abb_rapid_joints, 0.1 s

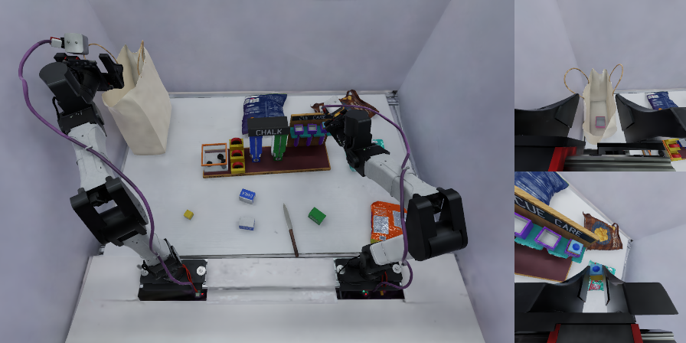R joints 14 82 52 4 11 -33, 428 -249 194, 90 3 -44, 29 -78 55, 24. L joints 28 93 89 4 30 0, 488 466 404, 100 -4 0, -4 -100 0, 74. Camera -171 40 954, 49 0 -87, -1 -100 0
T_ROB_R: MoveAbsJ [13.7,82.1,52.4,4.1,11.3,-32.6], vmax, fine, tool0;
T_ROB_R: g_MoveTo 23.7;
T_ROB_L: MoveAbsJ [27.6,93.3,89.4,4.3,30.2,-0.2], vmax, fine, tool0;
T_ROB_L: g_MoveTo 74.4;

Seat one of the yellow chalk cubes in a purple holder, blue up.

T_ROB_R: MoveAbsJ [20.0,79.7,46.1,24.3,18.6,-23.7], vmax, fine, tool0;
T_ROB_R: g_MoveTo 9.3;
T_ROB_L: g_MoveTo 73.9;
